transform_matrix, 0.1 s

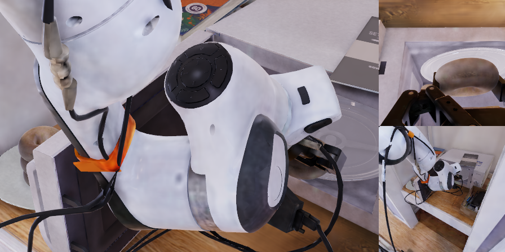R 746 -83 134, 71 -6 -70, 6 100 -2, 65. Camera 117 -334 641, 66 48 -57, 59 -81 0
matrix: -0.703 0.055 0.709 0.746 0.023 0.998 -0.055 -0.083 -0.711 -0.023 -0.703 0.134; gripper: 0.065

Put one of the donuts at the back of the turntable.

matrix: -0.671 0.056 0.739 0.783 0.038 0.998 -0.041 -0.086 -0.740 0.001 -0.672 0.105; gripper: 0.024
